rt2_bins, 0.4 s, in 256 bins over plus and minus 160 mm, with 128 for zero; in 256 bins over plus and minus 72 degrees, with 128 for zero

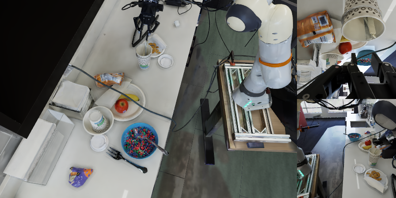R 591 -174 211, 17 70 -70, -97 23 -1, 30. Camera 530 584 1027, 3 -44 -90, -100 -4 -1

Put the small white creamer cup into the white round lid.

0 126 90 144 120 148 105 169
